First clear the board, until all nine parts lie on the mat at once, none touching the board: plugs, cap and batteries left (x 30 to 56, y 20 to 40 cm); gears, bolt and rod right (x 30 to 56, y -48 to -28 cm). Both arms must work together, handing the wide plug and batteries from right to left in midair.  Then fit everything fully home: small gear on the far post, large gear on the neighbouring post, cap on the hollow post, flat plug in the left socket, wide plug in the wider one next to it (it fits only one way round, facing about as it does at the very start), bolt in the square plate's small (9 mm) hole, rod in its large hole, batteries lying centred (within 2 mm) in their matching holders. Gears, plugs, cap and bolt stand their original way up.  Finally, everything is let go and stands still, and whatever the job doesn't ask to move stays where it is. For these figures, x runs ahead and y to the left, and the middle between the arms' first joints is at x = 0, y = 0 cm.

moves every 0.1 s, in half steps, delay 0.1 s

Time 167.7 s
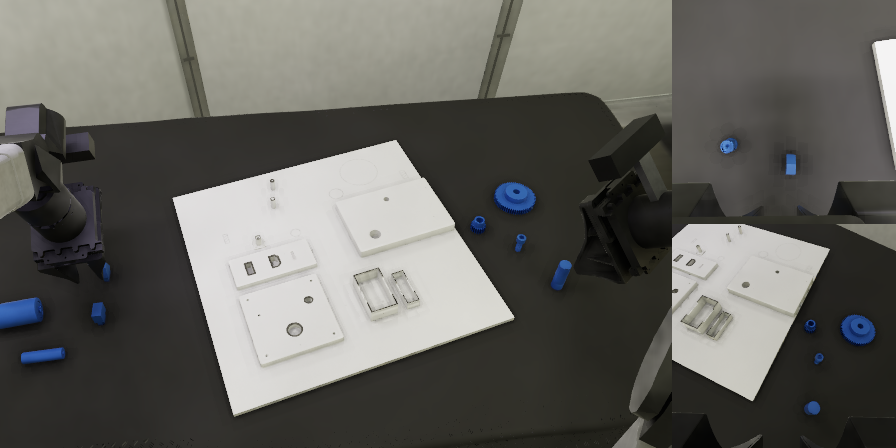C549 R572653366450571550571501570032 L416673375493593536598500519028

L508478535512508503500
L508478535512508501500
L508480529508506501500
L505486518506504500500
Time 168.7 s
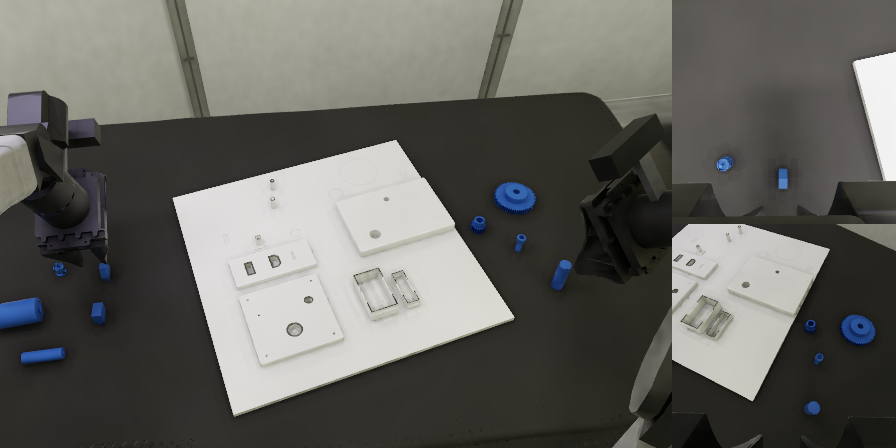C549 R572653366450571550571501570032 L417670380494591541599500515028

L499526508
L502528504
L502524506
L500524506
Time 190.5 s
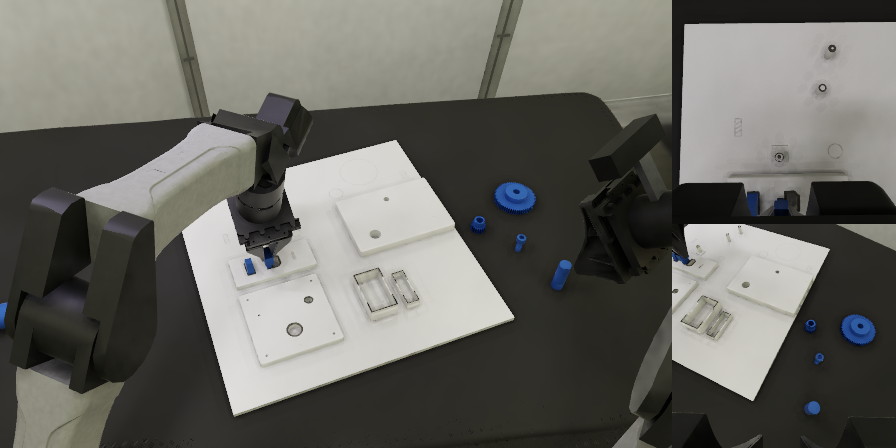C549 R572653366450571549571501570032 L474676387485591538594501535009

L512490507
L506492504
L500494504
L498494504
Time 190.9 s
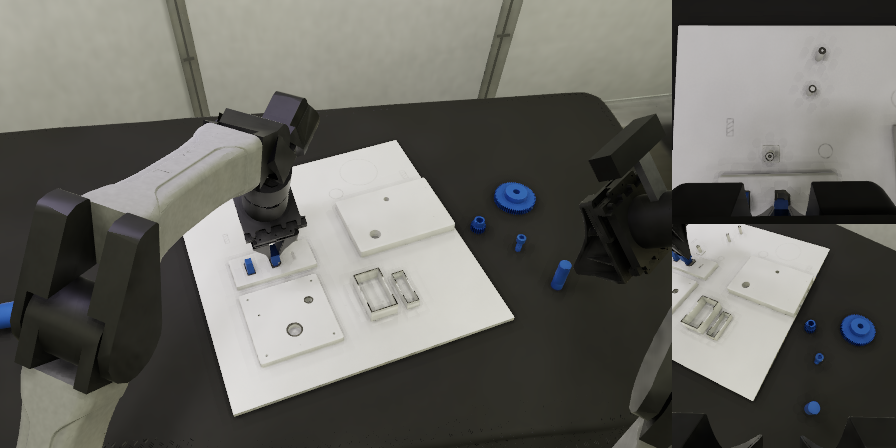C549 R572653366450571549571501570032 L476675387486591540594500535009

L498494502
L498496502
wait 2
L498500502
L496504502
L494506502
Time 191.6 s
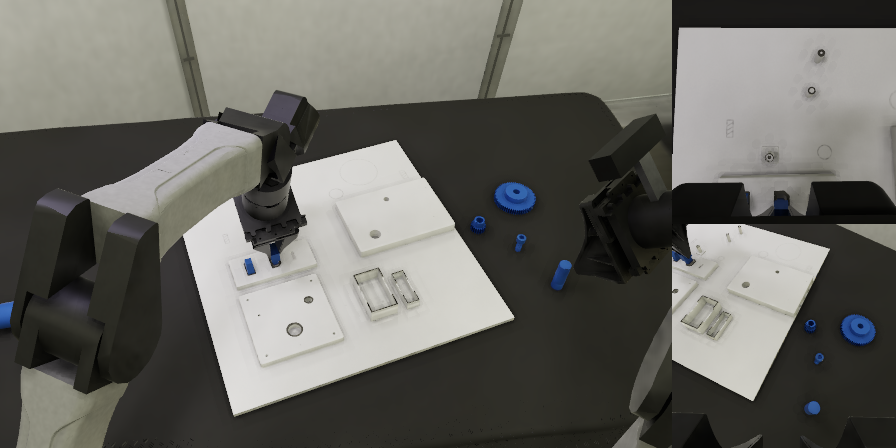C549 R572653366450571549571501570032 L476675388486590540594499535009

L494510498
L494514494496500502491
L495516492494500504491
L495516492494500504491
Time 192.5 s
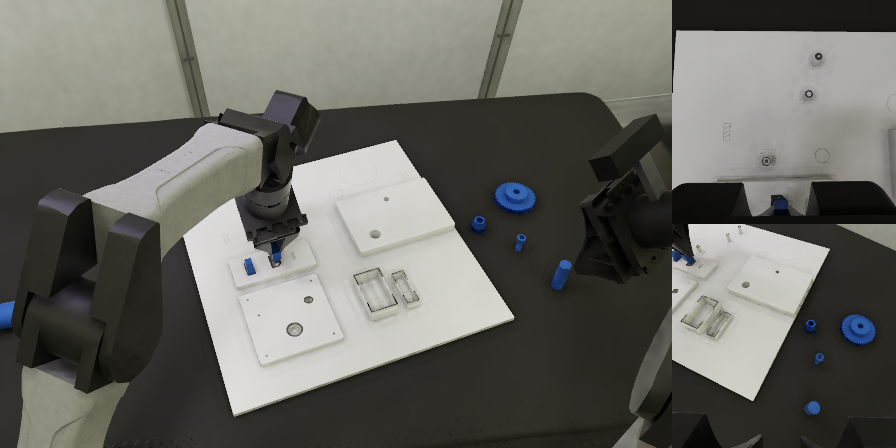C549 R572653366450571549571501570032 L476676388486590541594499535009

L498506496
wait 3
L500504498
L500508500
L500510500
L500514500
L500518500498502502491
L500520500
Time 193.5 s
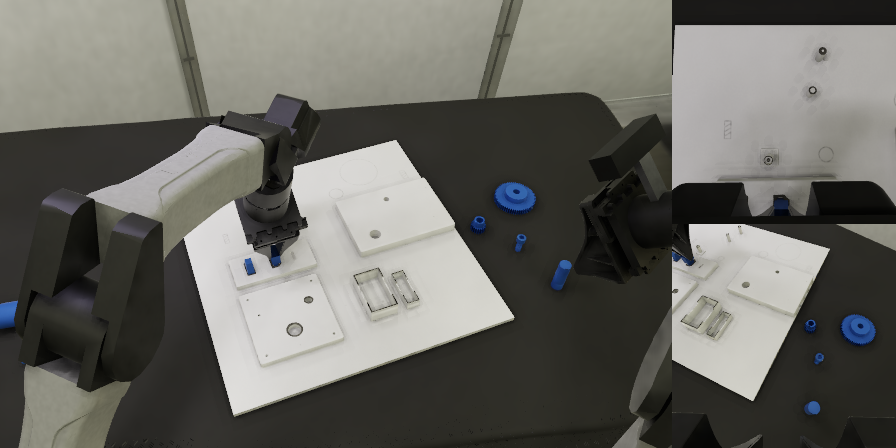C549 R572653366450571549571501570032 L476677388485591540594500535009

L500518500
L502512498
L500508498
L500508498
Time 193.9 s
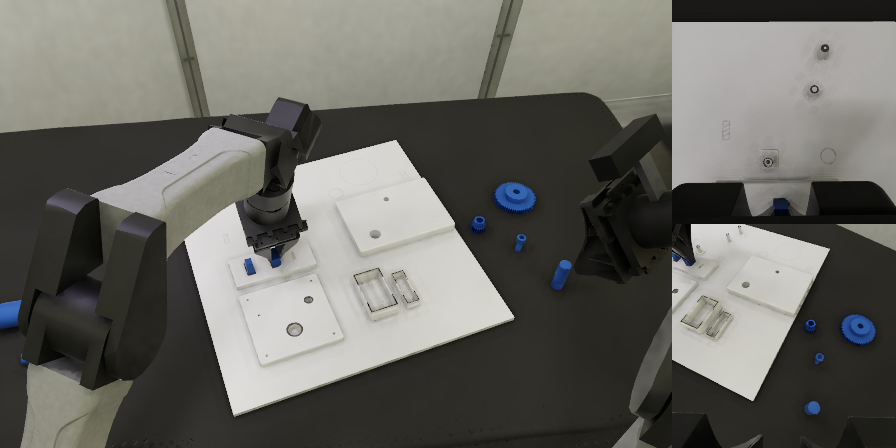C549 R572653366450571549571501570032 L476678388485591539594501535009

L502508498
L500508498
L500508498
L500508498
L500508498
L500508498
L500506498
L500506498
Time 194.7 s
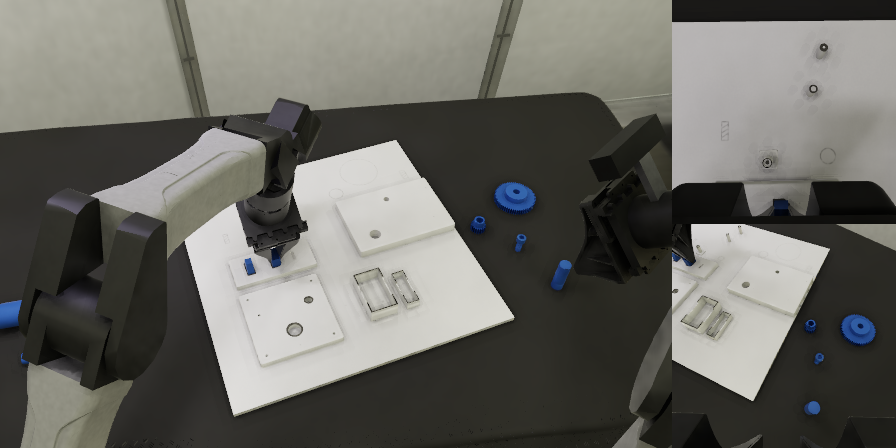C549 R572653366450571549571501570032 L476678388485591539594501534009

L500506498
L500506498
L500506498
L500506498
L500506498
L498504498498498500519
L498502498498498500519
L500502498498498500517
L494500496
L492500495
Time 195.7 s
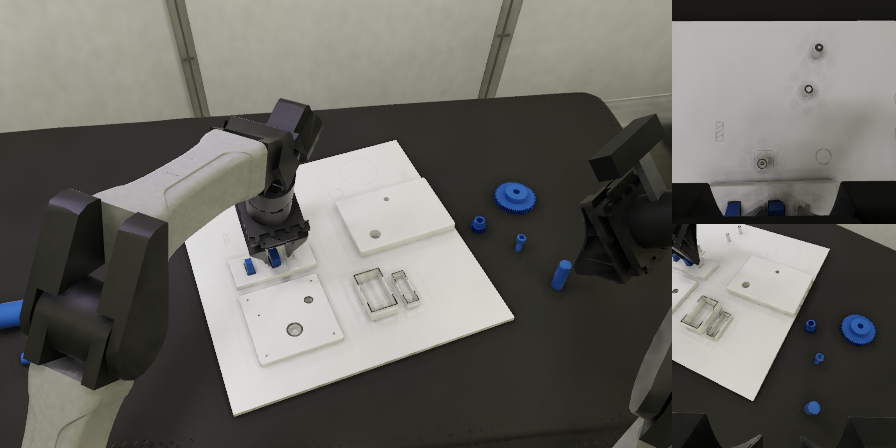C549 R572653366450571549571501570032 L477679388486591540594500534028

L494500496
L496482498500500500500
L498466502504500498500
L500448500
L500432500506500496500
L490398503512500495500
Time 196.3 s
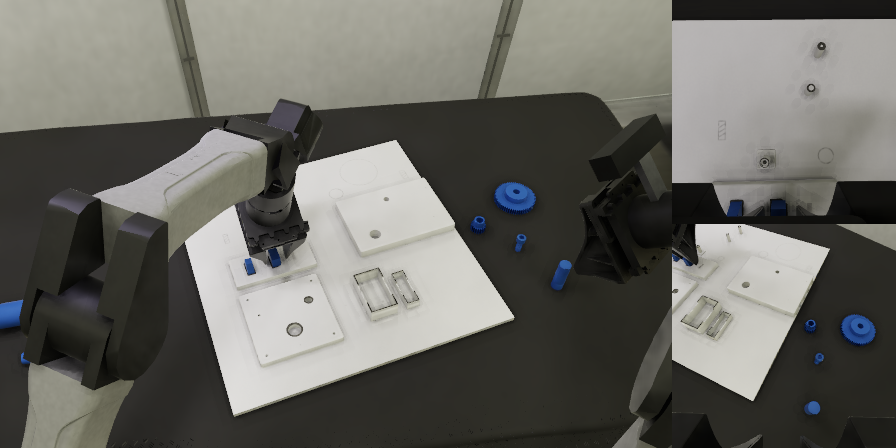C549 R572653366450571549571501570032 L476679387485591538594501534027

L481366511521500491500
L425370509522502494500
L369380509522504496500
L318414498518504503500
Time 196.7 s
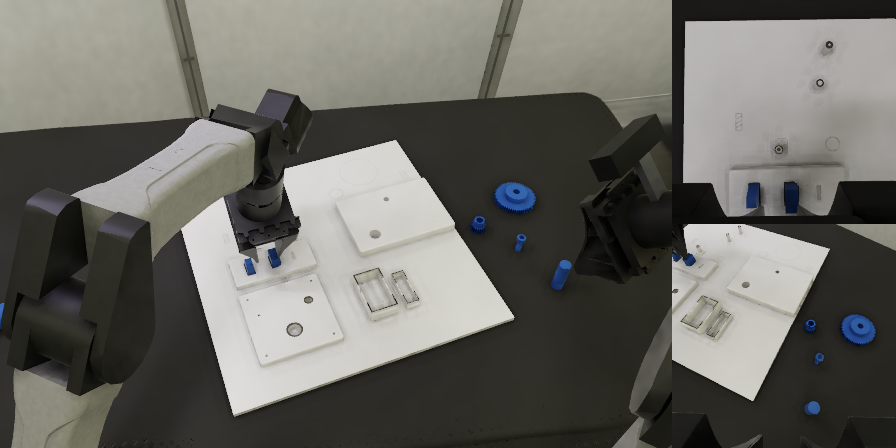C549 R572653366450571549571501570032 L471672385487591538594500534028

L306452493512508507500
L319474482508514507500
L333478479508518505500
L337468483510520505500
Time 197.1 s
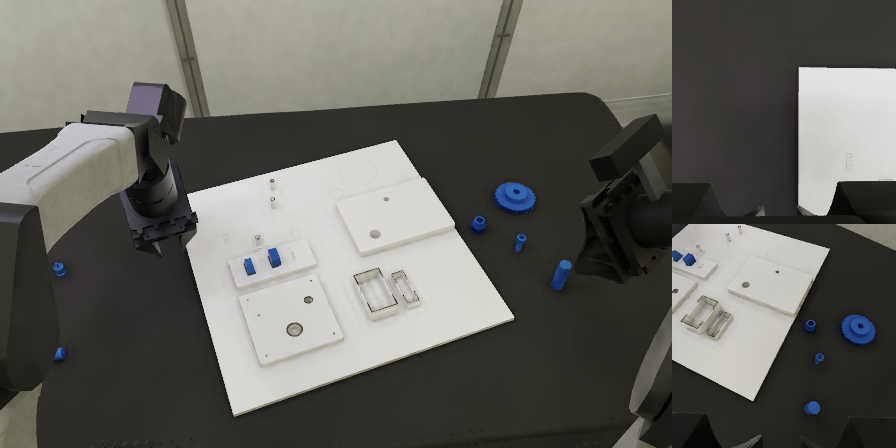C549 R572653366450571549571501570032 L439671384483590540593501537028

L337460487514520505500
L356464492516520505500
L374474491516518503500
L416480496514518503500
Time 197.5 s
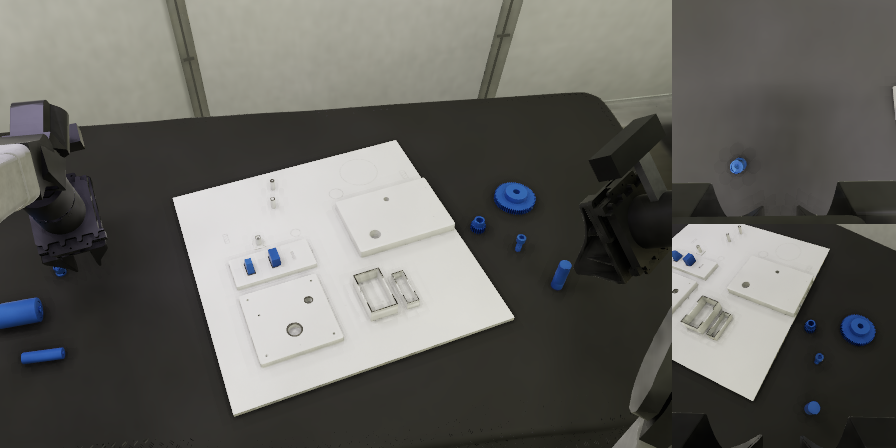C549 R572653366450571549571501570032 L411674381484590541594501534028

L444482500512516503500
L474476504510514503500
L492472505510510503500
L496472506508506503500
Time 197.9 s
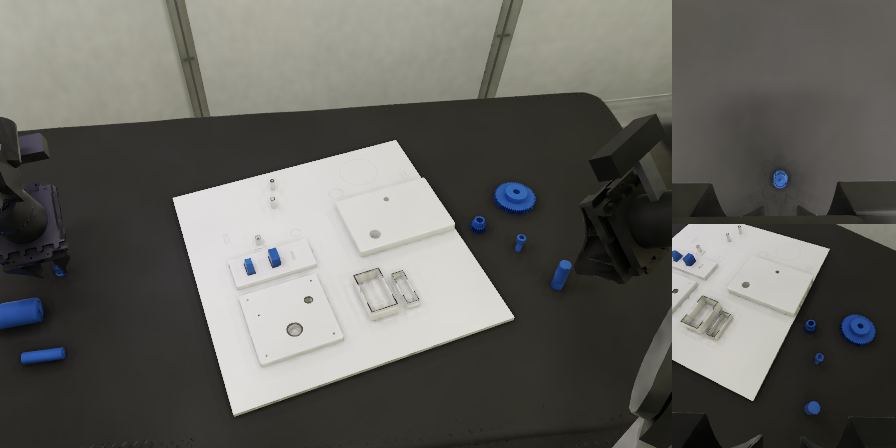C549 R572653366450571549571501570032 L402676380486589544596500529028

L496470504508504503500
L494468506508502503500
L494470506508502503500
L494470506508500503500
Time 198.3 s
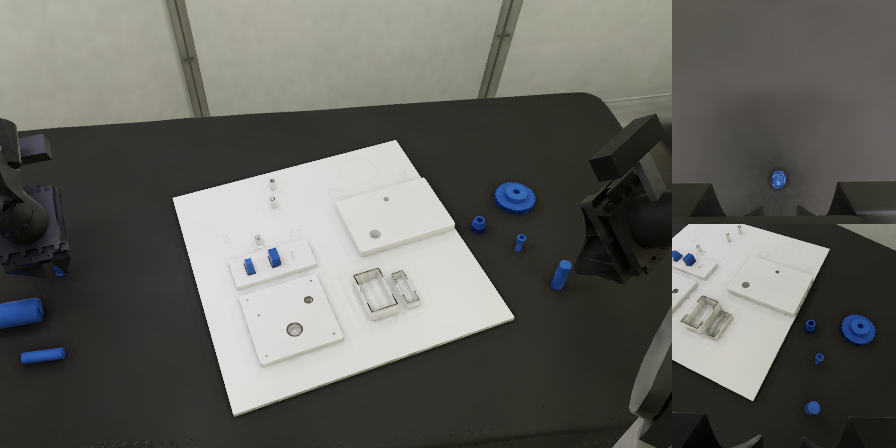C549 R572653366450571549571501570032 L402676380487589544596500527028

L494470506508500503500
L496472506508500503500
L498480504
L500492502
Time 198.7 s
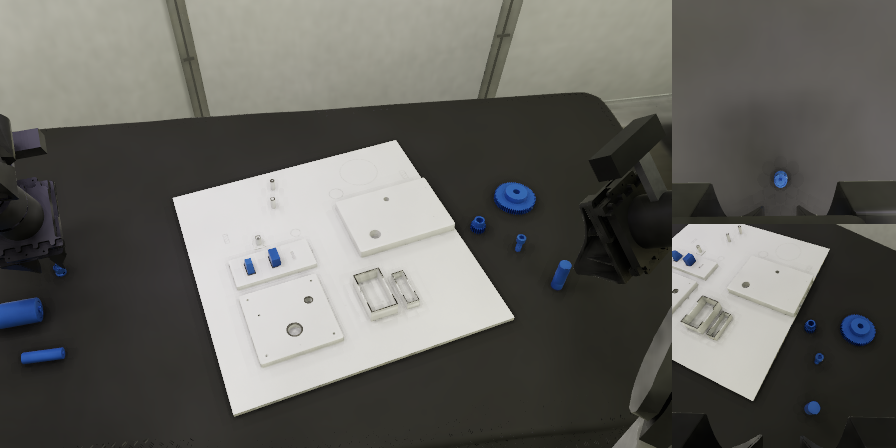C549 R572653366450571549571501570032 L401673381487587547596500527028

hold
L500504498
L500504498
L500504498
L500504500
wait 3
L499514508
L497528514
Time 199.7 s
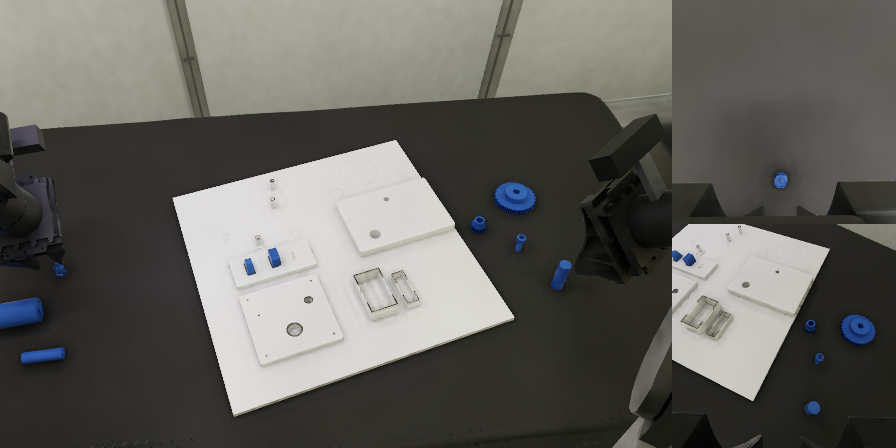C549 R572653366450571549571501570032 L401672381487587548596500527028

L497528510
L499540508494500498500
L499548508492500497500
L499552512492500497500
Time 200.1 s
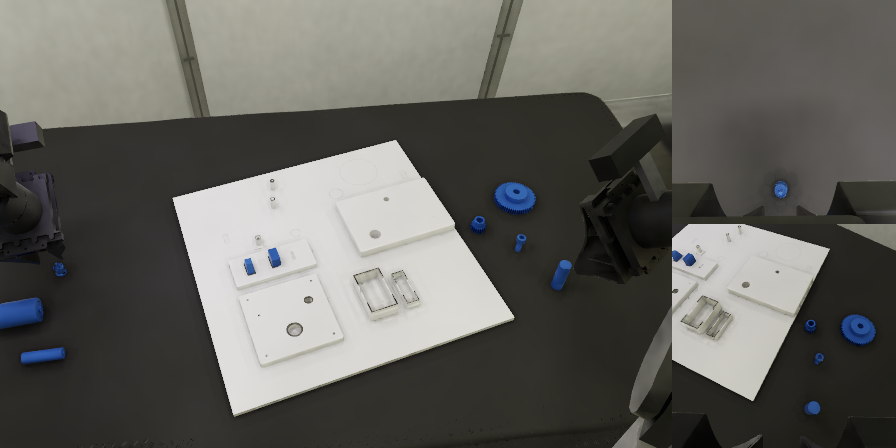C549 R572653366450571549571501570032 L401673383486585550596500527028

L499546512492500497500
L499534512
L499526516
L497522520
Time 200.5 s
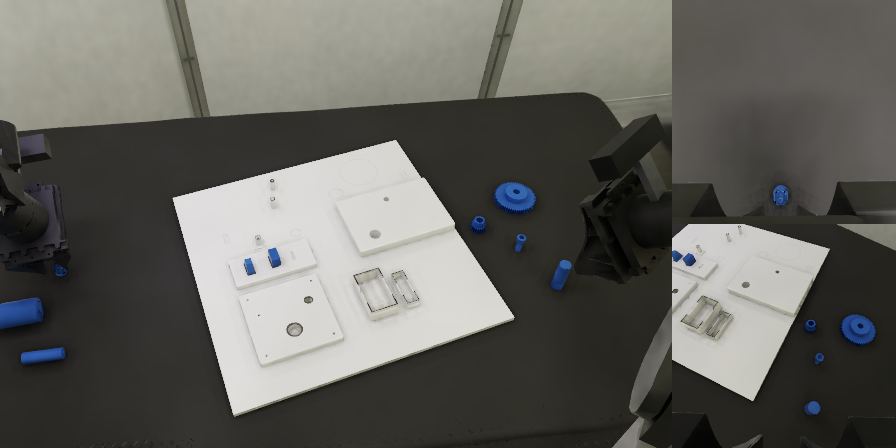C549 R572653366450571549571501570032 L401678383487587547596500527028

L496524524
L496522524
L497516522
L497508522
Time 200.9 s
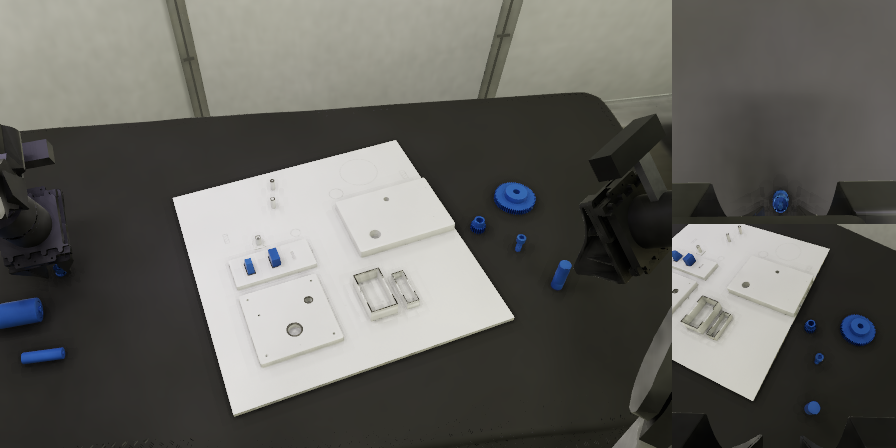C549 R572653366450571549571501570032 L401680383487588546596500527028

L497504522
L497504522
L497504522
L499504514
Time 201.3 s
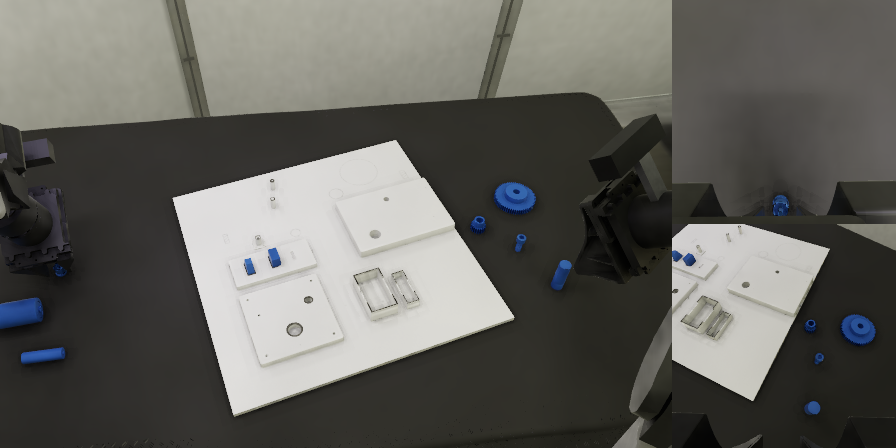C549 R572653366450571549571501570032 L400681385487587547596500527028

L502504506
L502502504
hold
hold
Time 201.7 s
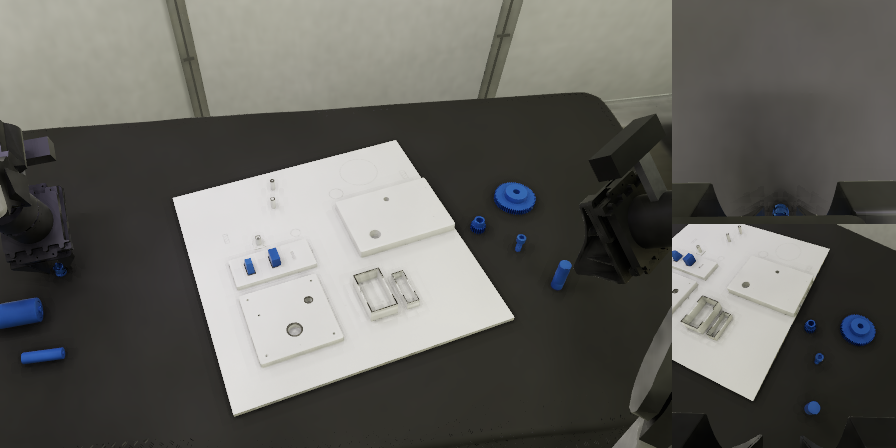C549 R572653366450571549571501570032 L400681386487587547596500527028

hold
hold
hold
L502502498500500500473
L500502498500500500473
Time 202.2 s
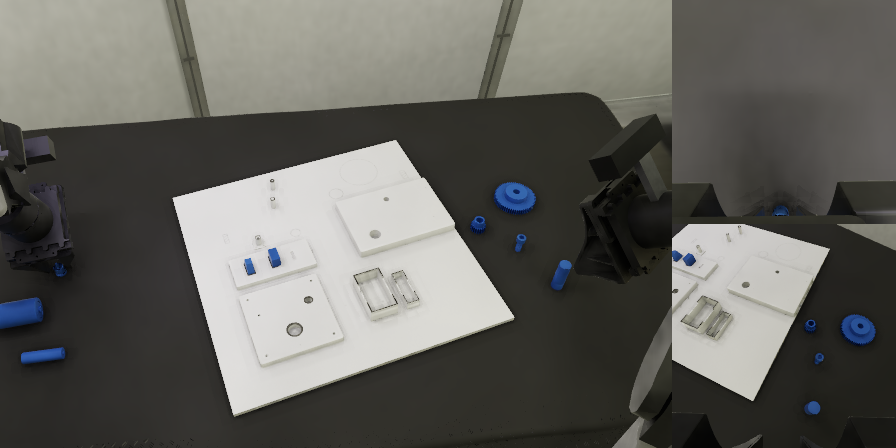C549 R572653366450571549571501570032 L400681386487587547596500527020

L500502498500500500488
L500502498500500500490
L500502498500500500490
L502502498500500500490
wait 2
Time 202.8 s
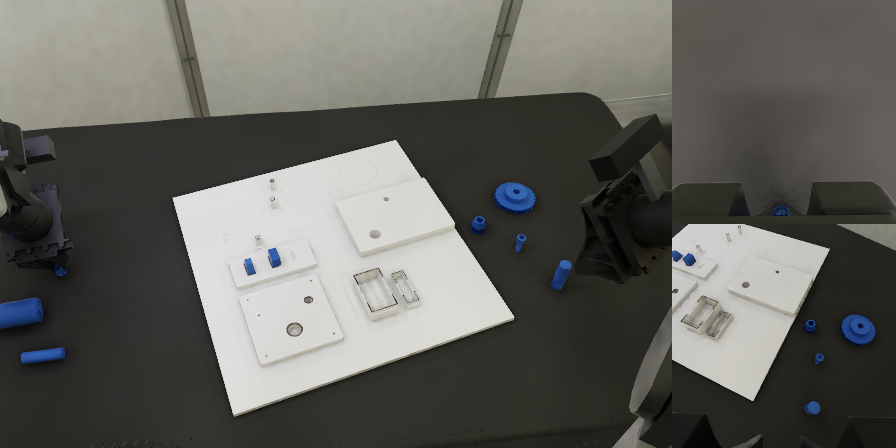C549 R572653366450571549571501570032 L400681386487587547596500527010

L500502496
L500502496
L500502496
L500502496
L502502496
L502502496
L500502496
L500502496
L500502496
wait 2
L503462510506502502490
L504424522514502505490
L534394528514508503490
L564366538514516503490
L611372548514526503490
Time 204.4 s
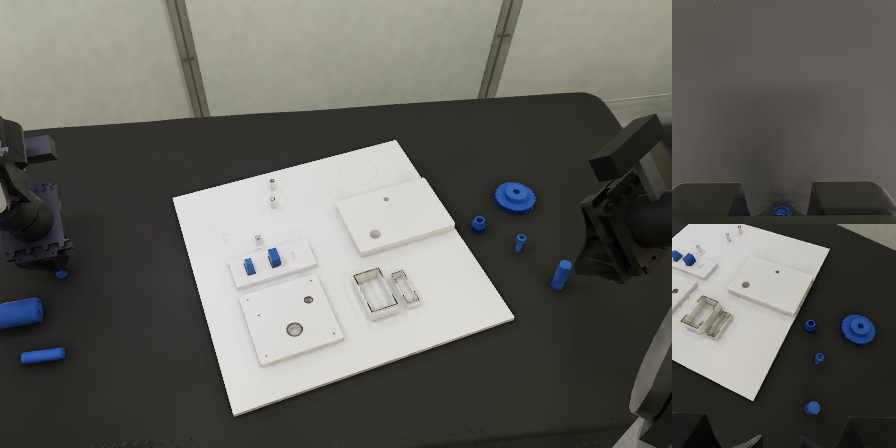C549 R572653366450571549571501570032 L402679385488589545597500525010

L641394548512532503490
L658424541510534501490
L657442543510534501490
L651450546512532501490
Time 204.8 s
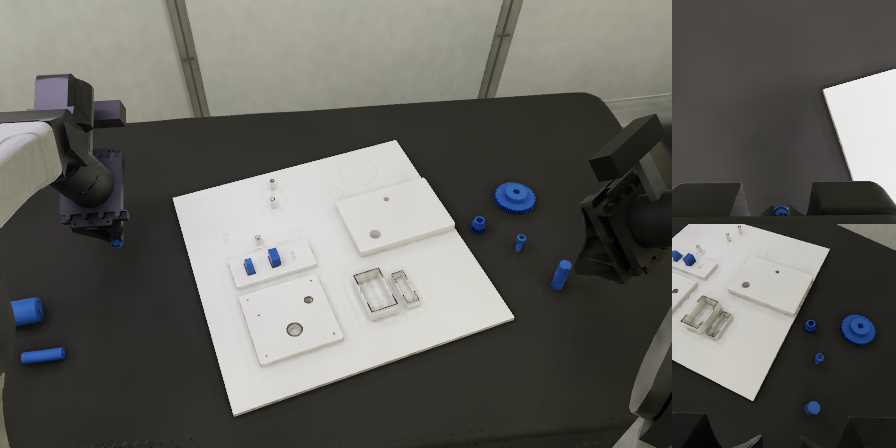C549 R572653366450571549571501570032 L426668389497588547600500505010

L651460550512532501490
L648494538504532500490
L647522524496530500490
L621542518496526502490
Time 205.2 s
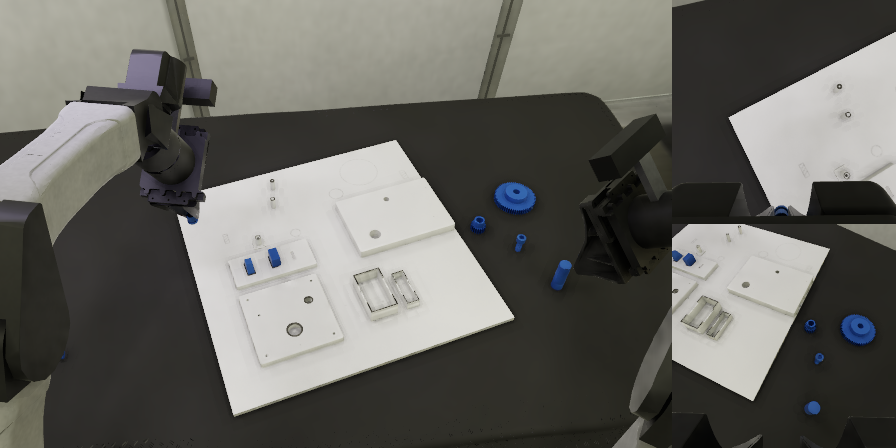C549 R572653366450571549571501570032 L452664395508586550599500485010

L599546521498520500490
L567536523502514500490
L546522527506510498490
L528502526508506499490
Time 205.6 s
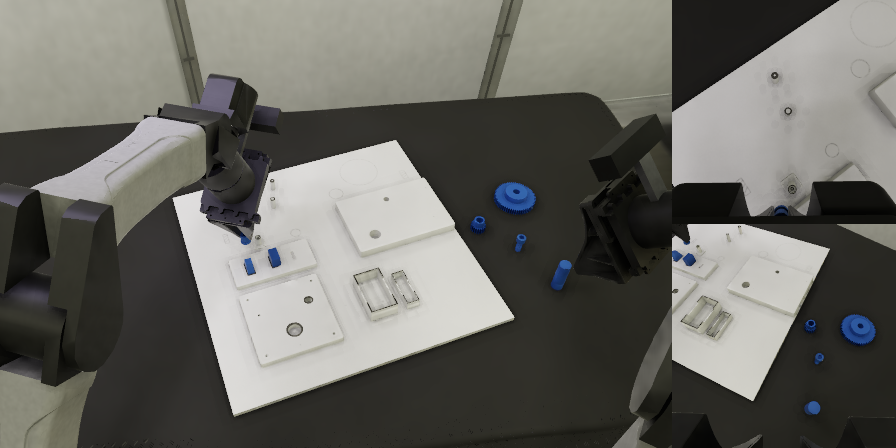C549 R572653366450571549571501570032 L467674395512589544597500474010

L518490523508504499490
L515486519506502498490
L515486519506502498490
L513486519506502498490
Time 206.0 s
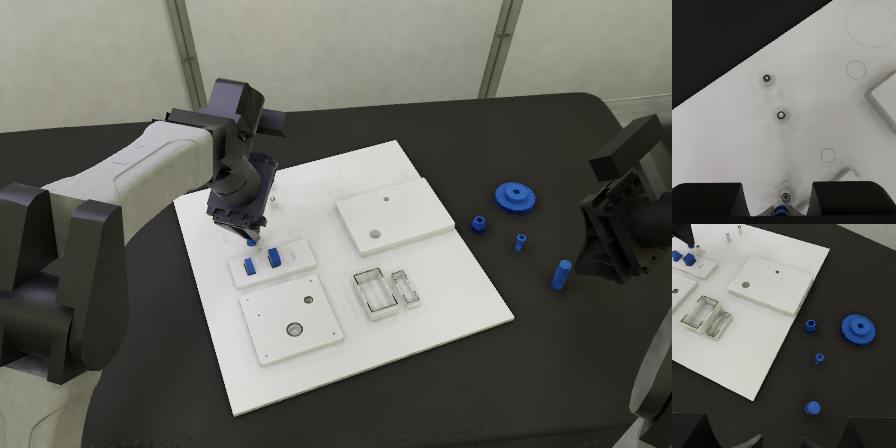C549 R572653366450571549571501570032 L469675396513588545596500473010

L511488515
L511490513
L511490513506502498490
L509490513506502498490
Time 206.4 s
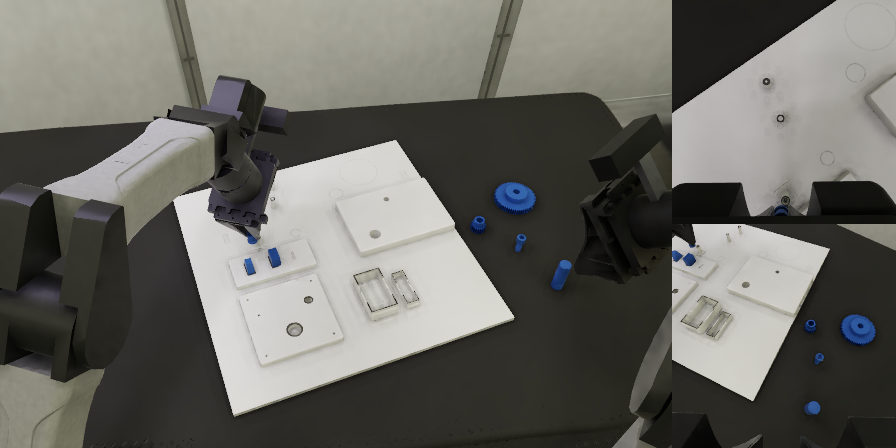C549 R572653366450571549571501570032 L469675396512589545596500473010

L509490513506502498490
L509490513
L509490511
L509490511
L509490511
L509490511504502496490
L509490511
